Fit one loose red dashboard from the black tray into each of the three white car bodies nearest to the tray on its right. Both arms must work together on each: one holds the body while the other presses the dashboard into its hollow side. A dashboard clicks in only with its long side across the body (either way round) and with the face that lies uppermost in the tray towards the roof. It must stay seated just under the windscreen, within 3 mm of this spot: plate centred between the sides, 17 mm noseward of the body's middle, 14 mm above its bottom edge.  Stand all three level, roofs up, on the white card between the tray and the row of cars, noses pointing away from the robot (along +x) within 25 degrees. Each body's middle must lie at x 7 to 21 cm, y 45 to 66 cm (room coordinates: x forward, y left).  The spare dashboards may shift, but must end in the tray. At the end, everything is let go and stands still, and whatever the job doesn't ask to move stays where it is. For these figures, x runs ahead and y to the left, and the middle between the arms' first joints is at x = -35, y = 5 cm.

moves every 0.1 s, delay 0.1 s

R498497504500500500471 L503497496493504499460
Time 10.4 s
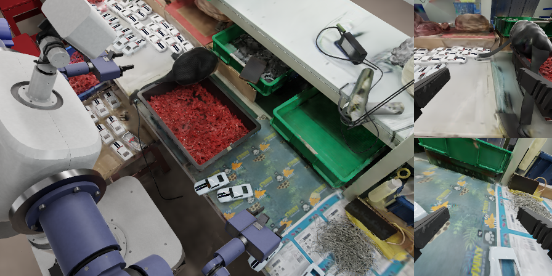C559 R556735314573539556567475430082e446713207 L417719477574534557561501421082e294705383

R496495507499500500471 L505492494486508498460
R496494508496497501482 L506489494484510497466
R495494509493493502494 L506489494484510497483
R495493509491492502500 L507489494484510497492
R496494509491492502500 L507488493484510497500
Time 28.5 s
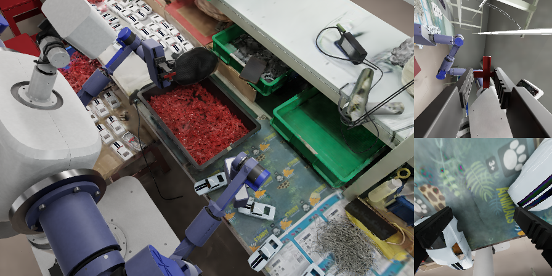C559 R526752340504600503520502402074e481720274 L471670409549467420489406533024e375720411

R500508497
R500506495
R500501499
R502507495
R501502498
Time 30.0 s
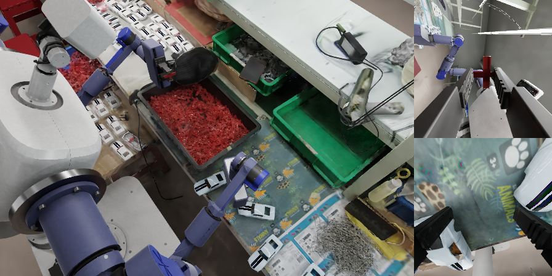C559 R525753340503600503521502402074e481720274 L471670409549467420489406533024e375720411

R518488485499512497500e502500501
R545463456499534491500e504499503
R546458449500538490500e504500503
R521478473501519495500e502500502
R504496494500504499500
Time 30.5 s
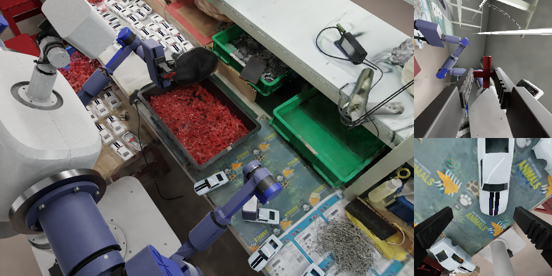C559 R540742325513599498482501402074e482720274 L471670409549467420489406533024e375720411

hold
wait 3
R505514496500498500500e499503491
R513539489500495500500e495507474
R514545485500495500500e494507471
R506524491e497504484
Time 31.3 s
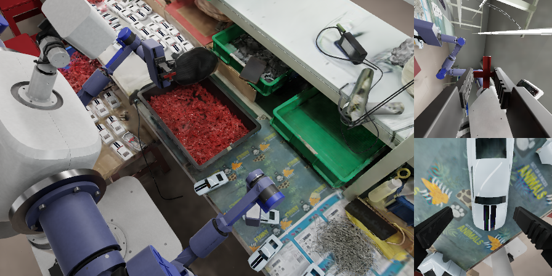C559 R543751322514599499485501401074e482722270 L471670409549467420489406533024e375720411

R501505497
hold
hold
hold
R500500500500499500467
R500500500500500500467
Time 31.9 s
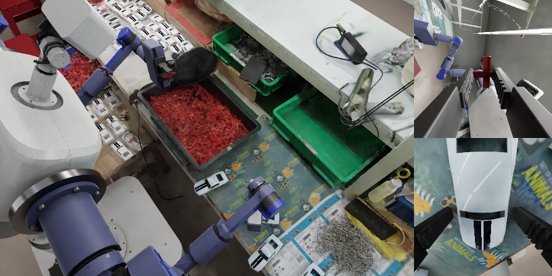C559 R544755320514599499486501401068e481723266 L471670409549467420489406533024e375720411

R500500500500500500479
R500500500500500500491
R500495500500500500491
R500489500500500500491
R500487500
